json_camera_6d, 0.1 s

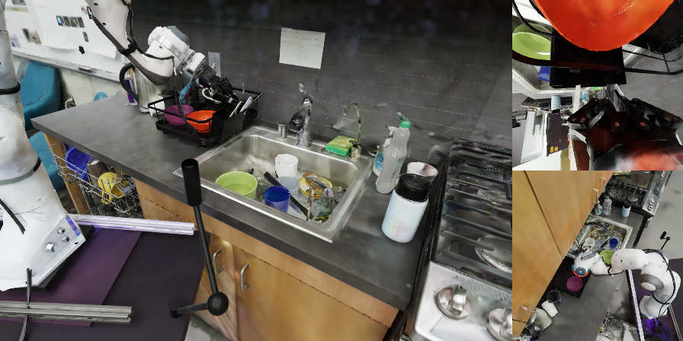R -74 -255 1024, 77 57 30, 20 -66 72, 17. Camera 644, 1 -84 -54
{"arm": {"position": [-0.074, -0.255, 1.024], "rotation": [-0.610, 0.491, 0.621, 0.205, -0.660, 0.723], "gripper": 0.017}}

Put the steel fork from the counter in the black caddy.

{"arm": {"position": [-0.075, -0.255, 1.024], "rotation": [-0.609, 0.495, 0.620, 0.204, -0.658, 0.725], "gripper": 0.003}}
